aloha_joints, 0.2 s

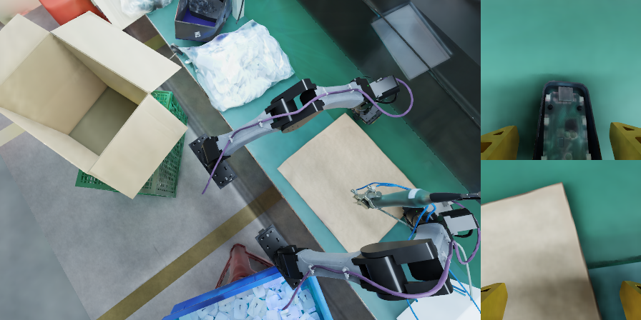R joints -21 120 78 -21 -12 -5, 464 -344 28, 49 4 -87, -17 -97 -15, 75. L joints -17 149 126 -36 3 -21, 586 17 20, 48 -21 -85, -2 -97 23, 59. Camera -19 10 857, 12 16 -98, 80 -59 0
[-0.304, 2.596, 2.191, -0.624, 0.054, -0.359, 0.64, -0.359, 2.098, 1.364, -0.361, -0.213, -0.091, 0.80]

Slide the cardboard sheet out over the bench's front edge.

[-0.304, 2.558, 2.155, -0.625, 0.056, -0.359, 0.64, -0.362, 2.114, 1.351, -0.337, -0.214, -0.103, 0.80]
